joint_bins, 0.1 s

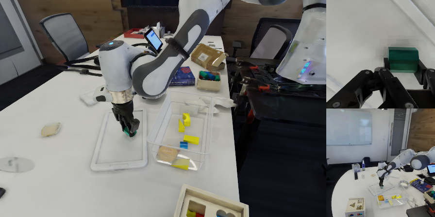R joints 31 76 -5 -60 3 135 -33, 656 342 34, 0 -3 -100, -86 51 -2, 40. Camera 415 783 510, 17 -78 -60, -98 -21 0

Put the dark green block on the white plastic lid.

128 128 127 128 129 128 127 159
